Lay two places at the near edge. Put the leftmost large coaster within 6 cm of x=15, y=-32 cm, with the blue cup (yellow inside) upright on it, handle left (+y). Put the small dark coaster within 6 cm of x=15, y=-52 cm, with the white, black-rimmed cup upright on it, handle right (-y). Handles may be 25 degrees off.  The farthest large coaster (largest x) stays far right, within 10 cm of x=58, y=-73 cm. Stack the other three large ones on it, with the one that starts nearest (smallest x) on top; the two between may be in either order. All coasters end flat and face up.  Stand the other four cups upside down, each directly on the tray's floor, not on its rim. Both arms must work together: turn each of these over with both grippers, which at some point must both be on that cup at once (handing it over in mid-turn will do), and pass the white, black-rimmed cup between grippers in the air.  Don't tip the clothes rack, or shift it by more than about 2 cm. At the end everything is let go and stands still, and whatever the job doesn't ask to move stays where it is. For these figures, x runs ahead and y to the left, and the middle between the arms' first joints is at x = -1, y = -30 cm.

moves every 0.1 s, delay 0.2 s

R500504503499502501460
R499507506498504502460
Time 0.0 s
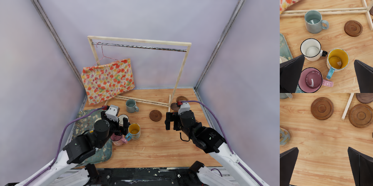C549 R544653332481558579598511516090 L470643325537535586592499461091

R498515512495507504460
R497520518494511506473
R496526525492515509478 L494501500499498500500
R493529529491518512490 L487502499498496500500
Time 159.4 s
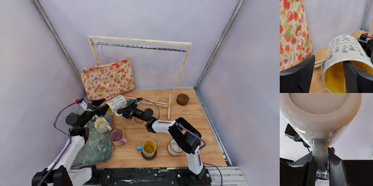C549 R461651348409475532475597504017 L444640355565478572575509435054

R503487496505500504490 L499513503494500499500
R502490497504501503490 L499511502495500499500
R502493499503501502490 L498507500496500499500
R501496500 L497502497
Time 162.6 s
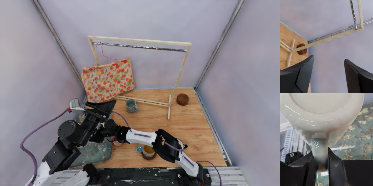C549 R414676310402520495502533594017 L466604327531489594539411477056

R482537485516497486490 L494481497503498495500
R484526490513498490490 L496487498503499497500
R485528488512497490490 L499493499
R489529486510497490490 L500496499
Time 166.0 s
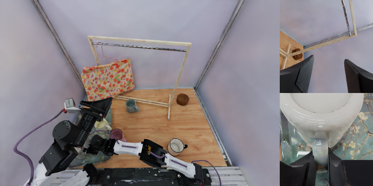C549 R402704300409542498498500600017 L463599327527485595536410475056

hold
hold
hold
hold
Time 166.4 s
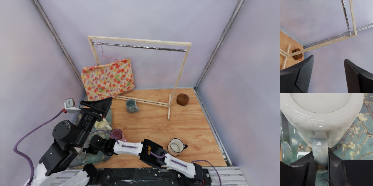C549 R402704300409542498498500600017 L463599327527485595536410475056

R500501500500501499519
R500501500500500499519
R501501500500500499518
R506512500499501496500
R510523498499501493500
R510523498498501492500
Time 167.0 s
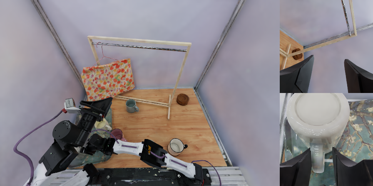C549 R399698300407536498498499600035 L463599327527485595536410475056

R510523499499501492500
R509519500499501493500
R507516499499501494500
R504496501500501499500
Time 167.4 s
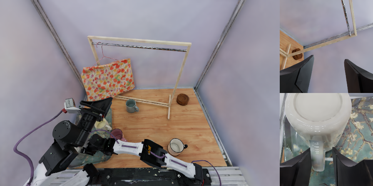C549 R400700300407538498498499600035 L463599327527485595536410475056

R500475502502501503500
R498471502502501505500
R496453502503500508500
R494438503503500510500
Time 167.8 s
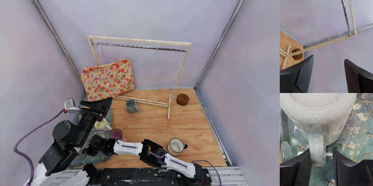C549 R402704300409542498498500600035 L463599327527485595536410475056

R494439503503500510500
R498437502503500510500
R501439502503500509500
R510434502502503505500
